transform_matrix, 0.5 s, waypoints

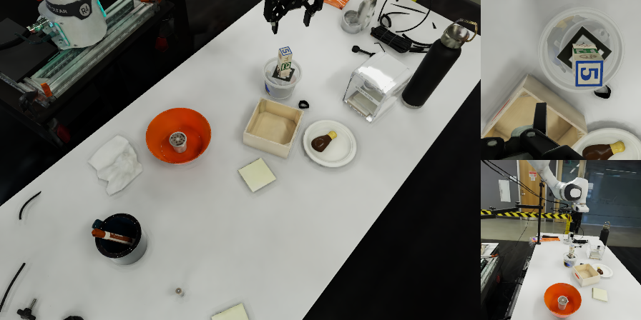R 585 220 248, 0 -2 -100, 60 80 -1, 80. Camera 886 -445 903, -26 38 -89, 82 57 1
matrix: -0.797 0.603 0.003 0.585 0.603 0.797 -0.016 0.220 -0.012 -0.011 -1.000 0.248; gripper: 0.080

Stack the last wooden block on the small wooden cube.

matrix: -0.799 0.601 -0.004 0.584 0.601 0.799 0.000 0.223 0.003 -0.003 -1.000 0.246; gripper: 0.079
